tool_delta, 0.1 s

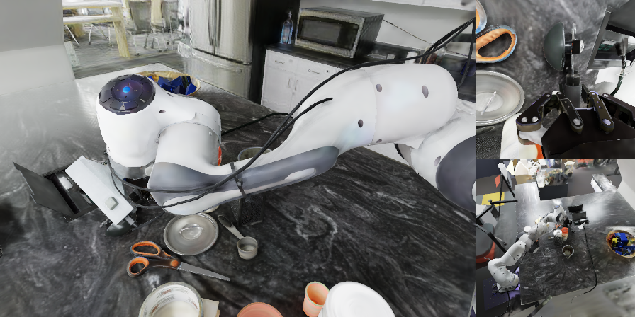R -205 440 462, -20 89 40, -74 -41 54, 39. Camera 489, 3 58 81, 100 -5 0

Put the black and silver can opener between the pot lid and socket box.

R499498497501500499521
